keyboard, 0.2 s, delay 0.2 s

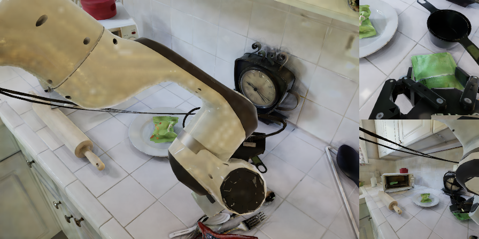R 125 637 502, 8 73 68, 99 2 -14, 87. Camera 659, 0 67 74, 100 0 0

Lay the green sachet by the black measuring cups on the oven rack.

-
